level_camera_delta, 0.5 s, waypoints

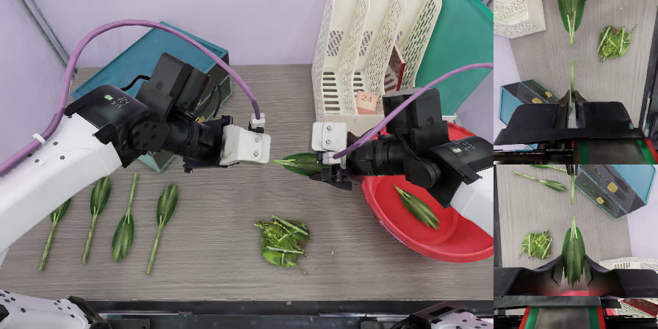R 121 508 293, -79 55 28, 10 -33 94, 42. L -51 492 301, 59 78 21, -9 33 -94, 6. Camera 707, -1 86 50, 100 2 0

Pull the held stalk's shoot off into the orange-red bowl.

R623496494469555491494 L561567462480525506496
